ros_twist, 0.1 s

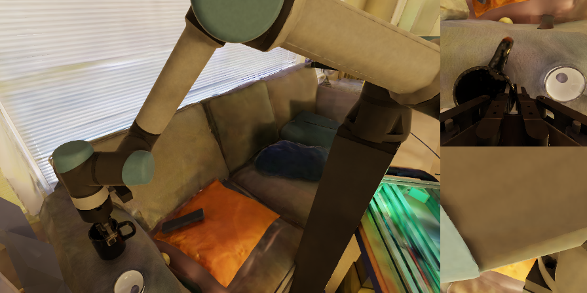R 414 614 351, 0 0 -100, -100 0 0, 6. Camera -75 672 907, 59 -60 -55, -72 -70 0

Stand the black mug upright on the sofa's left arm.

twist: {linear: {x: -0.002, y: 0.001, z: -0.024}, angular: {x: 0.00, y: 0.00, z: 0.00}}
gripper: {position: 0.000}
